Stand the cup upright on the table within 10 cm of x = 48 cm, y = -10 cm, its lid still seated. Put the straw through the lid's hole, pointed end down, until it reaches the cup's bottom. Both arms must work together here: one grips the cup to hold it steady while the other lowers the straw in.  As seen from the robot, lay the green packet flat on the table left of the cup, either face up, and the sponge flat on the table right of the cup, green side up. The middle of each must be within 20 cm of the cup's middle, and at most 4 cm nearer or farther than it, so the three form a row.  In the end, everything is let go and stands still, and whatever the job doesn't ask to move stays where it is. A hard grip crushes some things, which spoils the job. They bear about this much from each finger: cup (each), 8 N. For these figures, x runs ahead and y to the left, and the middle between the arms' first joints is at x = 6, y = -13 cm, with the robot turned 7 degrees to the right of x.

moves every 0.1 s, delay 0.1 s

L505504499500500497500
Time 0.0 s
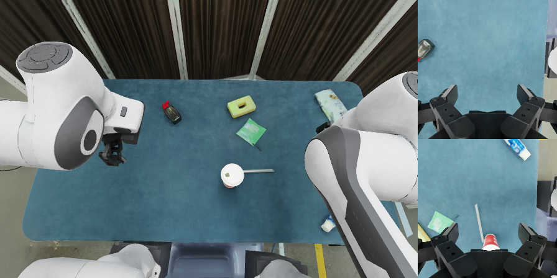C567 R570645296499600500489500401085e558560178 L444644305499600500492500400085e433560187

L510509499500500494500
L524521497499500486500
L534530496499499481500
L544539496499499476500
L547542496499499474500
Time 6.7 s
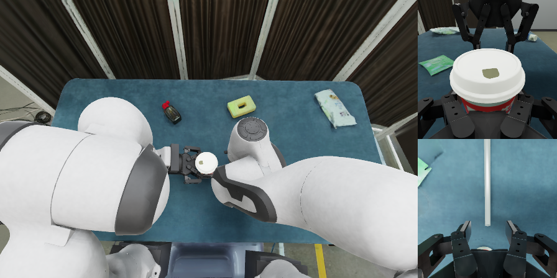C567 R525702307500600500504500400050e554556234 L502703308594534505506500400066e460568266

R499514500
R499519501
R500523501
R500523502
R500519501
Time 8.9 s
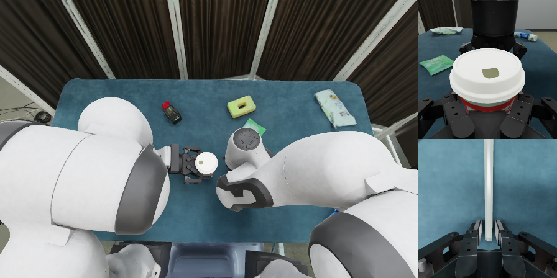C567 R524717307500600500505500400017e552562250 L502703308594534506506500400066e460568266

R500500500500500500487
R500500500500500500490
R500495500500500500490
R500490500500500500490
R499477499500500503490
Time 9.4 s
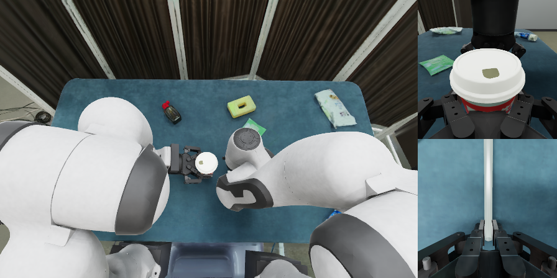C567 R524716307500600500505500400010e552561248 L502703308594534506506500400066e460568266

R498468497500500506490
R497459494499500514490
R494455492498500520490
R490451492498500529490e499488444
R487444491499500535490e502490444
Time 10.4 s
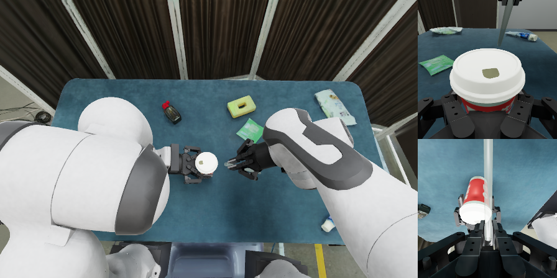C567 R517673301428570497504500400010e557552211 L502703308594534506506500400066e460568266

R492451493499500530490
R493453493499500530490
R491454493499500530490
R493460495499500527490
R494465495499500524490
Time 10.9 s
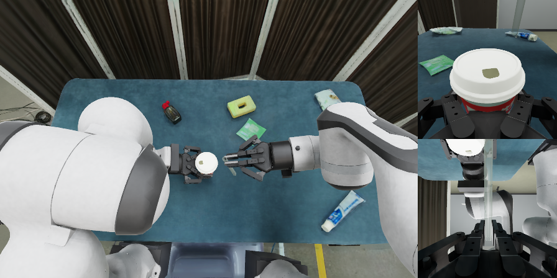C567 R512648297402521497503500400010e561552212 L502703308594534506506500400066e460568266

R496476497500500516490
R497486498500501509490
R499493500500500504490
R499497499
hold
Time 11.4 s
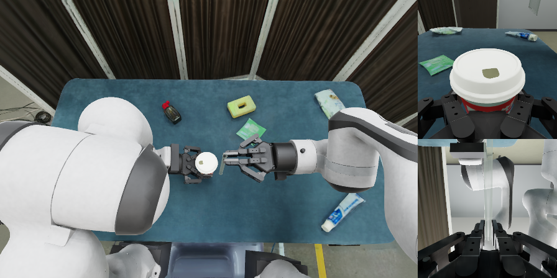C567 R510638296400500497503500400010e563552216 L502703308594534506506500400066e460568266

hold
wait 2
R497500502
R495501503
R488503508500501499490
R482504512
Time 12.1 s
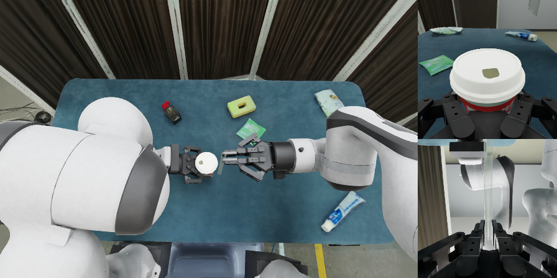C567 R509639297400500497503500400010e563552217 L502703308594534506506500400066e460568266

R475504514
R474505516500500499490
R476506516
R478506515
R484506511
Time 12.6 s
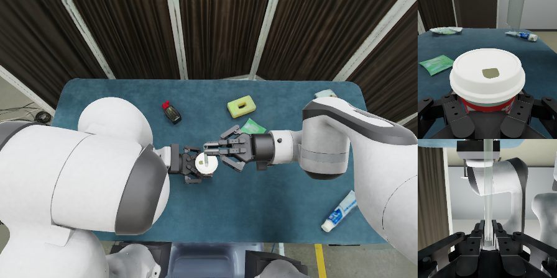C567 R497641304400502497503500400010e561553223 L502703308594534506506500400066e460568266

R488506509
R493503505
R495502503
R498501502
hold
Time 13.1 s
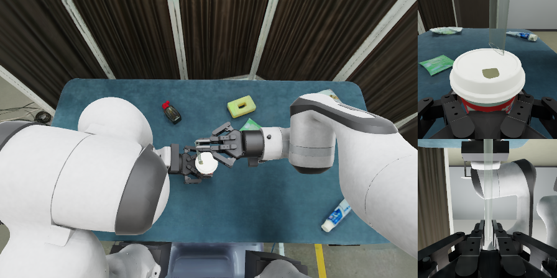C567 R493643306400502497503500400010e560554228 L502703308594534506506500400066e460568266

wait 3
R500501500
R500502500
R501505501
R501507502
R501509502
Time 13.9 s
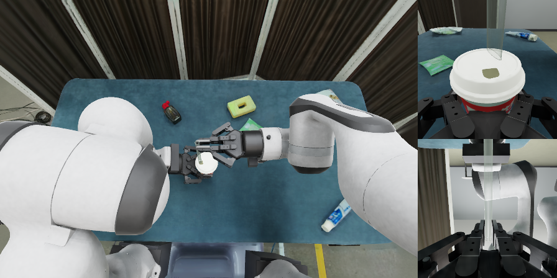C567 R493645307400502497503500400010e561554229 L502703308594534506506500400066e460568266

R501510501
R501513501
R501515501
R501520501
R501523500
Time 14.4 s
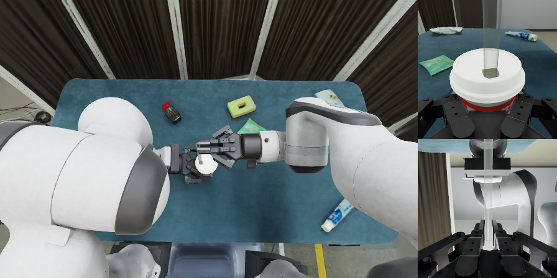C567 R493651307400501498502500400010e561556236 L502703308594534506506500400066e460568266

R501528500
R501530500
R501531500
R502530500
R502525501
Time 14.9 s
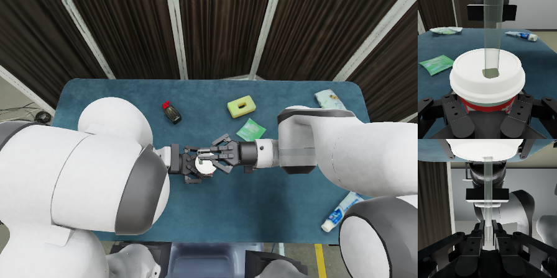C567 R493667307400501498502500400010e561561249 L502703308594534506506500400066e460568266

R501522501
R501515500
R501510500
R501504500
R501502500
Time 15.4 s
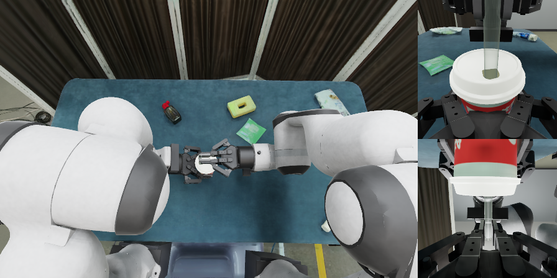C567 R493676307400501498502500400010e562566258 L502703308594534506506500400066e460568266

hold
hold
hold
hold
hold
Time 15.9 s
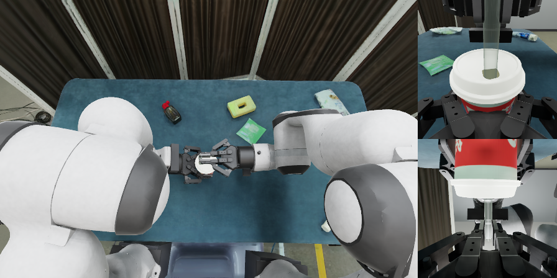C567 R493676307400501497503500400010e562566258 L502703308594534506506500400066e460568266

hold
hold
hold
hold
hold
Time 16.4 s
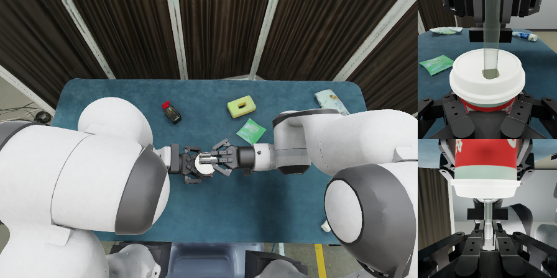C567 R494676307400502497503500400009e562566258 L502703308594534506506500400066e460568266

hold
R500500500500500499540 L500500500500500500519
R500500500500500499540 L500500500500500500519
R500500500500500500540 L500500500500500500516
R499500500500500500540 L500500500500500500507
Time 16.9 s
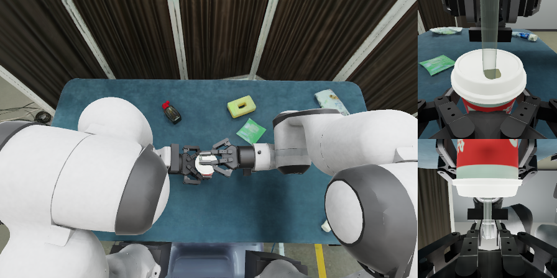C567 R494676307400502497503500400023e562566258 L502703308594534506506500400081e459568266

R504501500500500500540 L496499500
R510500501500500500535 L492497499
R523501502500500499527 L481493498
R533501504500500498519 L474488497
R540506511502498491511 L465482498
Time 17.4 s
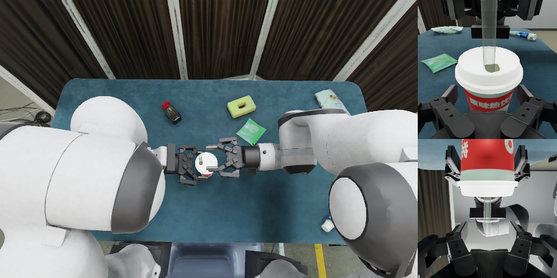C567 R500677308400503497503500400064e564566258 L497701308594535506506500400085e457567265

R541510518503497485500 L461478497
R538516528504496476500 L456471497
R536522531505495472500 L453466497500501499500
R535525533505494469500 L452463497
R535525533504495470500 L452463497499502500500
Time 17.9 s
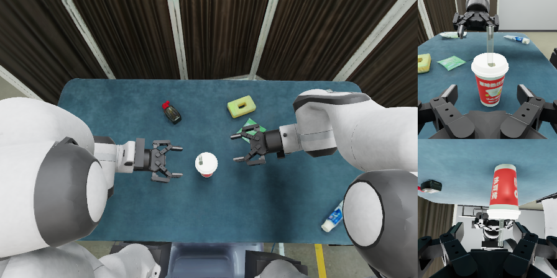C567 R522685321409541493510506401070e565564254 L475688308594534506506500400085e441560256

R537525533505495470500 L452463497
R537525533505495470500 L451463498
R537526534505495469500 L452463497
R537526534505495469500 L453463496
R538525534505496469500 L453463497500502500500
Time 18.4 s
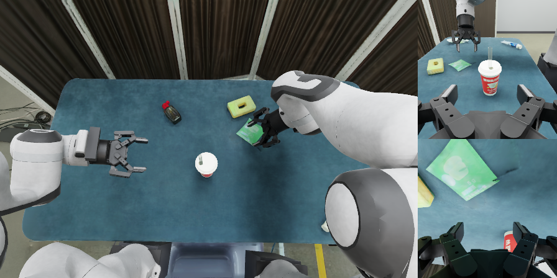C567 R542699339447585493523506403070e560565257 L449669307594534505505500400085e425554237

R539525534505496470500 L452463497e493500486
R535523531504496473500 L458468498
R531520527504497475500 L463472498
R521512519503498483500 L477483498
R512507511502499490500 L485489498
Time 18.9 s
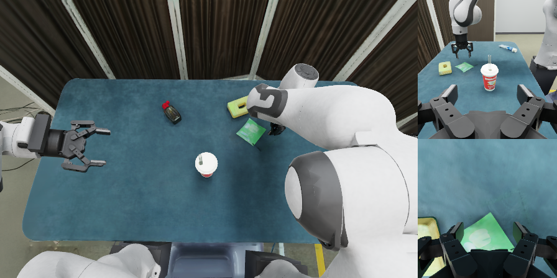C567 R560710355494600499532501405070e552572265 L427652307594535504504500400085e421554230

R507501505500499496500 L495497498
R504500503 L498500498
R499500500
hold
hold
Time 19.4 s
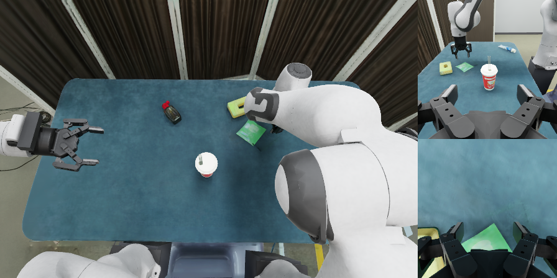C567 R562711357500600500534500406070e550575267 L424650307594534504504500400085e421554230

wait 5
R501502501
R501505502
R502512503
R502516503
R498515502
R494511500
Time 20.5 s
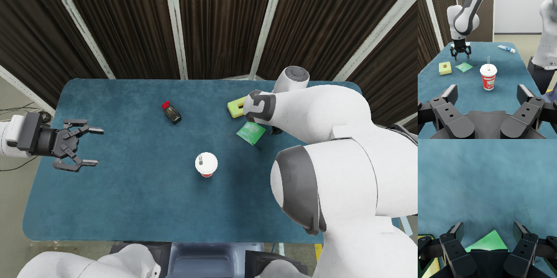C567 R563716357501600499533499406070e549577270 L424650306594534503504500400085e421554230

R485505497
R481503494
R474501491500502500500
R471499488
R465498486501503500500
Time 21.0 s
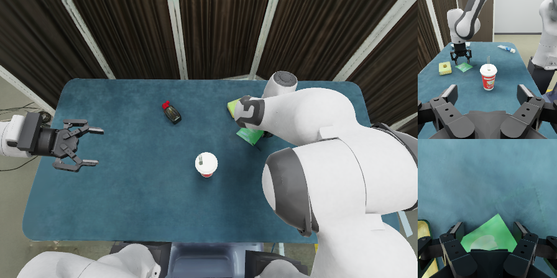C567 R554719355501600499532499405070e545578270 L424650306594534503504500400085e421554230

R461498484501505500500
R455499482500508500500
R453499482500510501500
R452499485500509501500
R452499486500508500500
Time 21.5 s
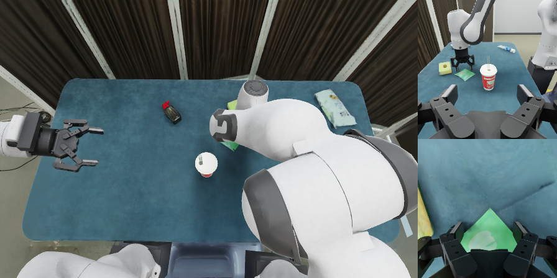C567 R531719346500600500520500402070e537576264 L424650306594534503504500400085e421554230

R451499490500503500500
R451499492
R452500495500490500500
R452501496500482499500
R454501494500477500500
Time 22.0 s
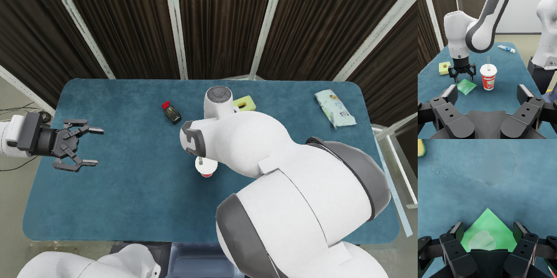C567 R504719342500600500526500403070e528577260 L424650306594534503504500400085e421554230

R458500493499472500500e497505503
R463499490499471500500e500503503
R466499489499470500500
R467501482500470500500
R467501477500470501500
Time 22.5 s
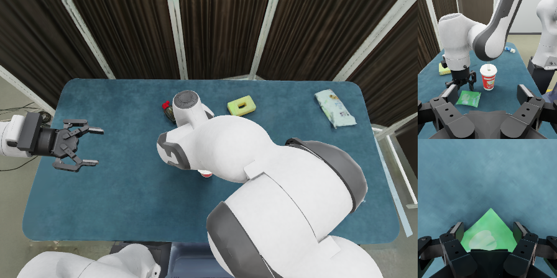C567 R482719336501600500572499431070e524578260 L424650306594534503504500400085e421554230

R471500472500471501500
R475498468500473500500
R482498470500479500500
R485498472500484500500
R493499484500490500500
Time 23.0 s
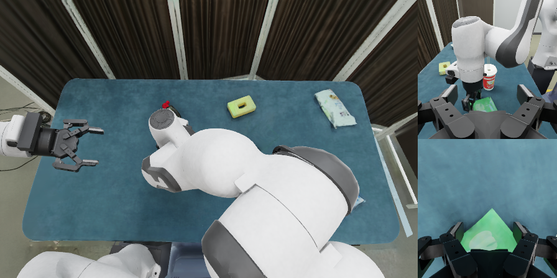C567 R468719321501600500596499473070e522577256 L424650306594534503504500400085e421554230

R497499491500495500500
R500499497
R501499498
R500498500
hold
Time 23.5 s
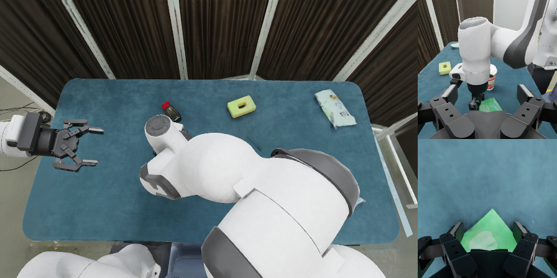C567 R466719317501600500598499480070e522576255 L424650306594534503504500400085e421554230

hold
hold
hold
hold
hold
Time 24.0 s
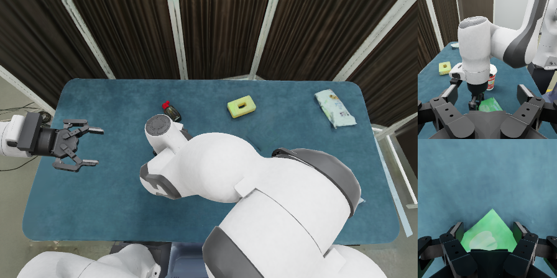C567 R466719317501600500598499480070e523576255 L424650306594534503504500400085e421554230

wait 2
R501496502500500500515
R501491504500500500515
R504484515500503500512
R507481525500505500500
R517483540500511500500
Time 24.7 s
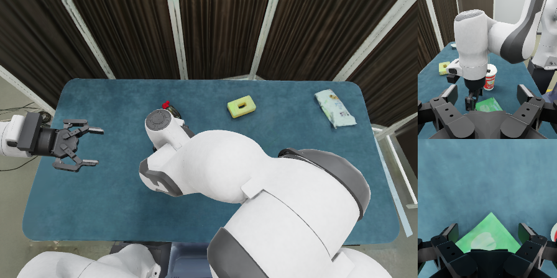C567 R467714321500600500597500477085e524575255 L424650306594534503504500400085e421554230

R525487547499515500500
R536491550499519500500
R541494549500521500500
R547495545500521500500
R548494543500521501500
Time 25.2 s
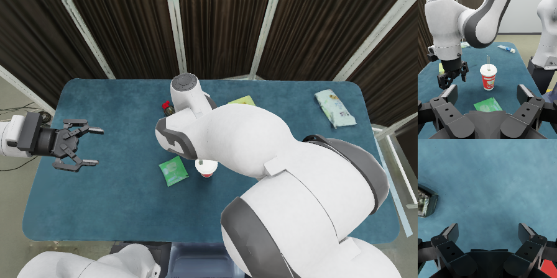C567 R486707346501600500584500446085e530576261 L424650306594534503504500400085e421554230

R550493541500521501500
R552493540500521500500
R552494538499521500500
R552494538500521500500
R548494533500519500500
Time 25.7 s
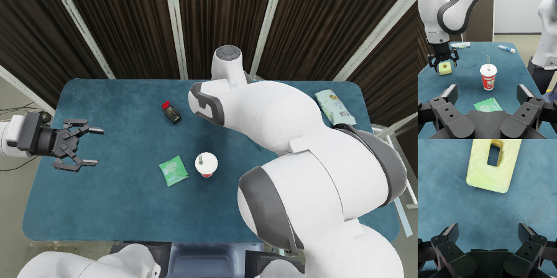C567 R515703367500600500556500417085e537579268 L424650306594534503504500400085e421554230

R542495528500516500500
R525497519500511500500e510508511
R515499513500507500500e508506508
R503501505
R499501502
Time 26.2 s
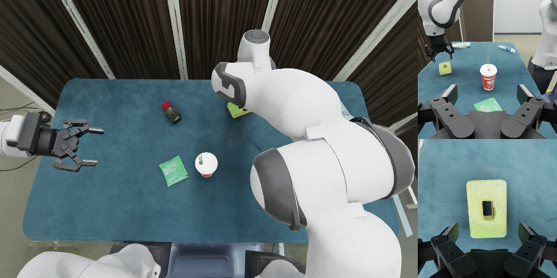C567 R533701378500600500536500407085e543582273 L424650306594534503504500400085e421554230

R497501501
hold
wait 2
R500505501500499500500
R500509500
R500518500500498500500
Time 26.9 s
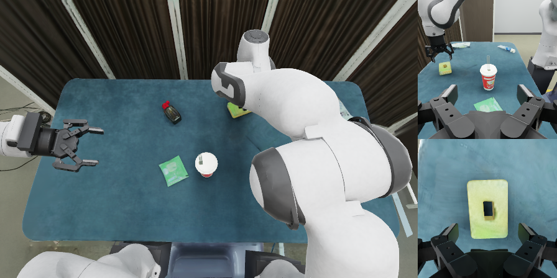C567 R532702378501600500536500407085e542584274 L424650306594534503504500400085e421554230

R500524501500497501500
R500528501
R500526501
R499518501
R498513501
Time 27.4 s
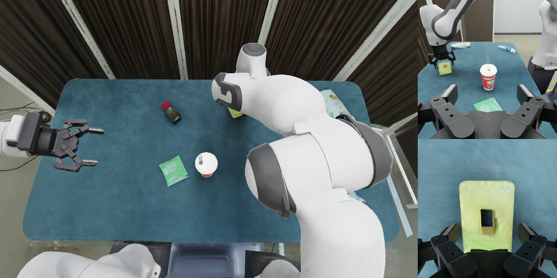C567 R533715378500600499539499408085e542589278 L424650306594534503504500400085e421554230

R499506502
R499504501
hold
hold
hold
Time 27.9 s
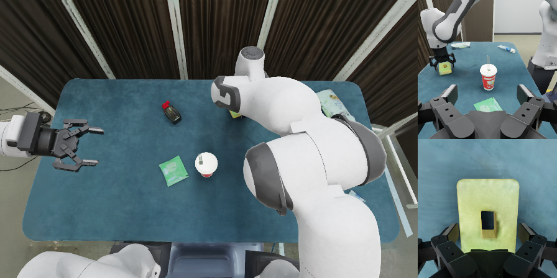C567 R533718378500600499539499408085e541591279 L424650306594534503504500400085e421554230

hold
hold
hold
R500500500500499500460 L504501503
R500500500500499500460 L508502506500501499500
R500500500500500500463 L518505515500500498500
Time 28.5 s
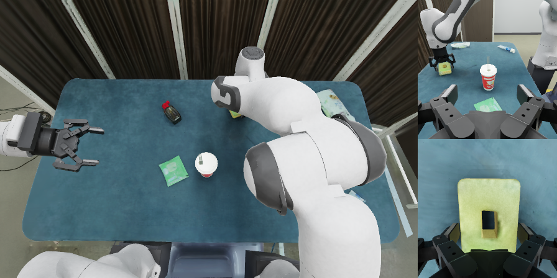C567 R532718378500600500540500408078e542591279 L425650307594534503503500400085e421554232

R500500500500500500471 L525507521500500497500
R500500500500500500480 L533509525500500496500
R500500500500500500488 L536511526500500496500
R500495500500500500488 L537511526501499496500
R500490500500500500488 L538510526501499496500
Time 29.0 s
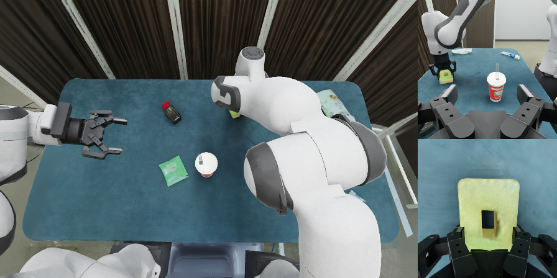C567 R532718378500600500539500408057e542590279 L440654318596528502502499400085e426555243

R500478497499501503490 L538510524500499495500
R501471494498501505490 L538511523500499496500
R501466489497502513490 L539511523501500496500
R500467485496503520490 L539509522501499496500
R501470480494504526490 L540510520500499495500
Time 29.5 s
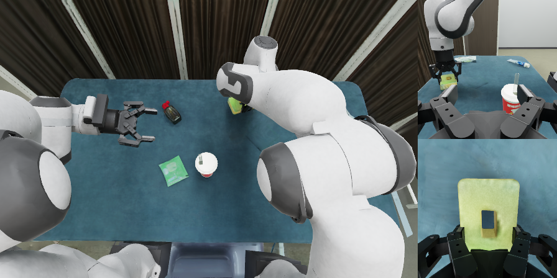C567 R532705375486599497536502407057e548583275 L461659329598521502502500400085e435559256

R501472478493505529490 L540511519500499495500
R498474478494505530490 L541510518500500496500
R498473479494505530490 L541510518501500496500
R497472478494505530490 L542509516501499496500
R498471479494505530490 L542511515500499495500e512511515
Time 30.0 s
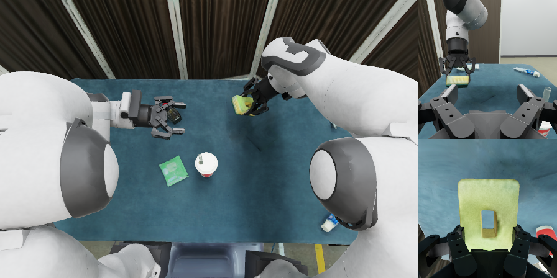C567 R532690364437577490524507403057e565576270 L483665338599513502502500400085e444565265

R499472479494505529490 L543510513500499496500
R499471479494505529490 L542510514500499496500
R499471480494506529490 L542510512500499496500
R500472480494506530490 L543510511500499495500
R500475482495505527490 L539509509500499496500
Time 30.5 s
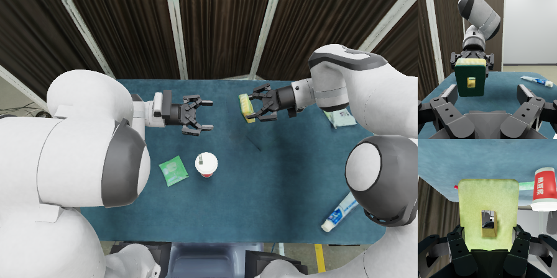C567 R531674353405531492509504401057e577577268 L506670344600504502502499400085e452571272

R500478484496504523490 L534507508501499497500
R498485490497502515490 L522504506
R498490493498501509490 L513503504500499499500
R499495498499501503490 L503501502
R500498499
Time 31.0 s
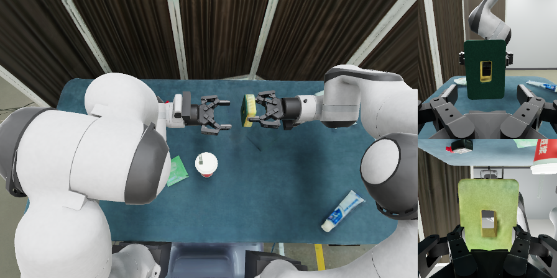C567 R531666347400500497503499400057e584579268 L519673347600501503503500400085e458575276

hold
hold
hold
hold
hold
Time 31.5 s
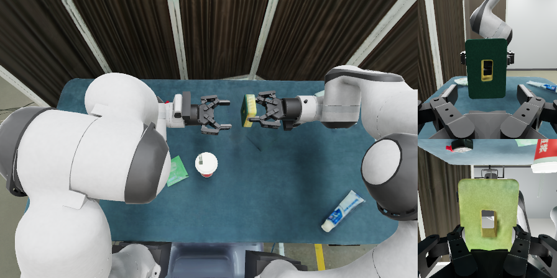C567 R532666347400500497503499400057e584579268 L519673347600500503503500400085e458575276

hold
L504499500
L507499500
L515498501
L520497501499501500500
L524497501
L523499502
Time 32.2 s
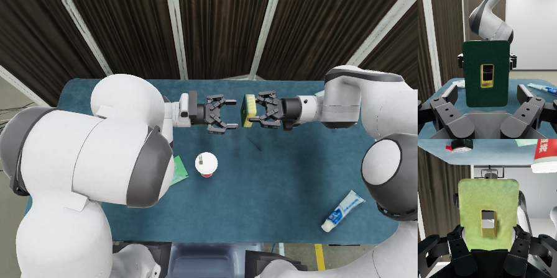C567 R531666347400500497503499400057e584579268 L526672347600500502502499400085e460575275

L517501502
L513502501
L507501501
L504501501
hold
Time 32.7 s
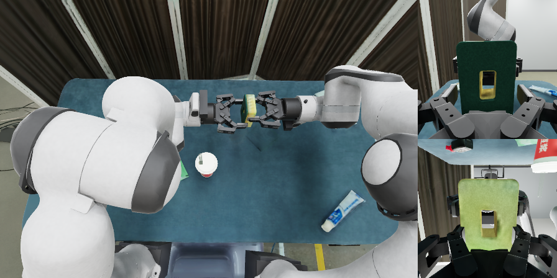C567 R531666347400500497503499400057e584579268 L533672347600500502502499400085e462576275

hold
hold
hold
L500501500500500500460
L500500500500500500460
L500500500500500500463
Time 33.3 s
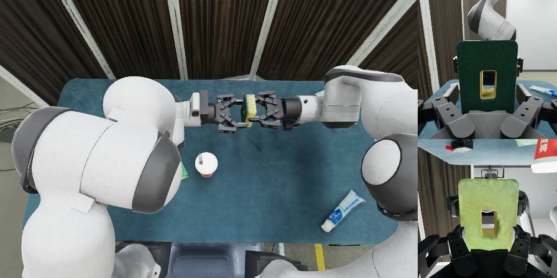C567 R531666347400500497503499400057e584579268 L534672347600500502502499400077e463576275

L500500500500500500473
L500500500500500500483
R498500498 L500500501500500500488
R499500499 L500500501500500500488
R499500499 L500500501500500500488
R499500498
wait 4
R499500499500499500528
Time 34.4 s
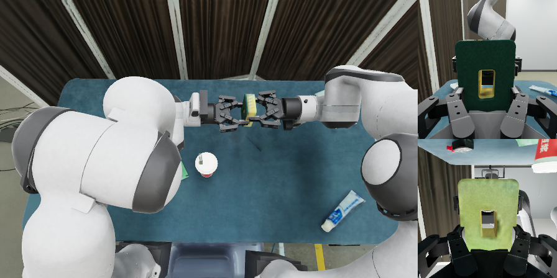C567 R532666348400500498502499400057e584579268 L533672347600500502502499400057e463576275

R500500499500499500528
R500500499500499500528
R501500501500500500520
R508500502500501500512 L498500498
R512500502 L497500498
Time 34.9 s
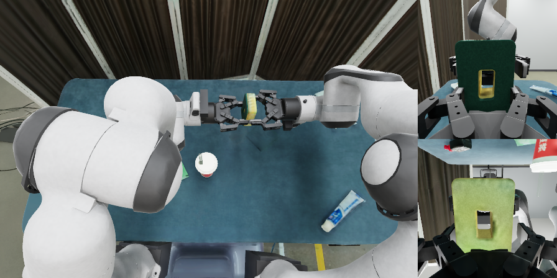C567 R531666347400500497503499400083e584579268 L534672348600500502502499400057e463576274

R525500502500500498500 L496501496500500503490
R534501502500500496500 L496502494500500506490
R545500503501500488500 L502505487500500514490
R549500502501500482500 L507508481500500520490
R543498502501500477500 L512512476499500527490
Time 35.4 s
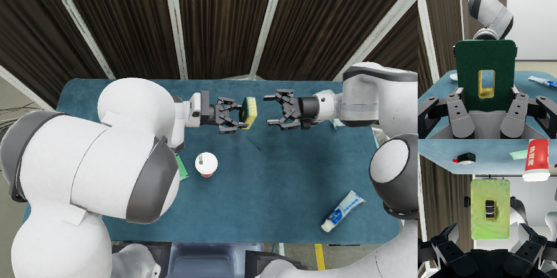C567 R548667348401512497503500400085e586578266 L533675345599514503503499400057e462572270

R536499501500500476500 L513514474499500529490
R523504500500499482500 L510518474499500531490
R514502501500500490500 L507520474499500530490
R506503501500500496500 L502522474499500530490
R503502501 L500522474499500530490
